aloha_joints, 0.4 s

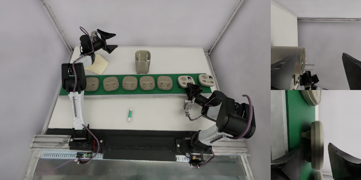R joints -22 91 17 49 -67 -105, 342 -291 92, 67 72 -18, 23 3 97, 44. L joints 4 138 103 37 50 -94, 616 197 211, 69 -73 -1, 3 0 100, 88. Camera -124 11 844, 50 3 -87, 5 -100 -1
[0.077, 2.401, 1.802, 0.654, 0.872, -1.647, 1.00, -0.381, 1.590, 0.299, 0.850, -1.167, -1.827, 0.50]

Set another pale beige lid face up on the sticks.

[0.077, 2.401, 1.802, 0.654, 0.872, -1.647, 1.00, -0.347, 1.623, 0.332, 0.889, -1.111, -1.779, 0.51]
